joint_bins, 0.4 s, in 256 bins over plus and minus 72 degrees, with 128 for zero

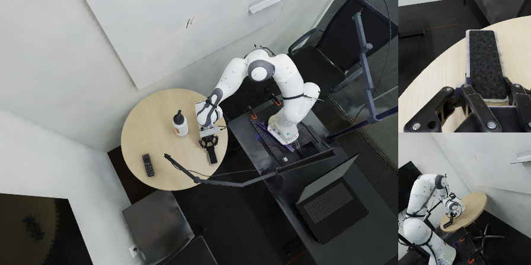R joints 22 51 38 -121 32 139 39, 496 -85 22, 22 78 -59, 96 -27 0, 44. Camera 715 140 1384, -15 -26 -95, -86 50 0

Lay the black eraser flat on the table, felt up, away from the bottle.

129 127 127 128 129 127 127 199
